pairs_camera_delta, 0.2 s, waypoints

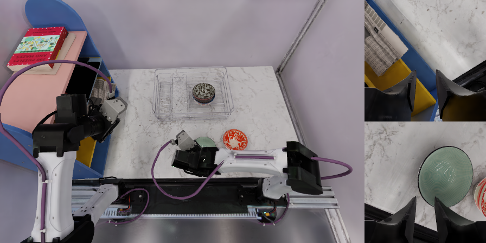R 68 152 794, -8 -16 98, 77 -64 -4, 28. L -271 22 659, 20 -14 97, 72 69 -5, 29. Camera 858, -3 -50 -87

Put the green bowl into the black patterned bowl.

R: position x=-1 y=-1 z=+1 rotation rx=+0.1 ry=-0.1 rz=+0.2 grip=-1 | L: position x=+0 y=+0 z=+0 grip=+1
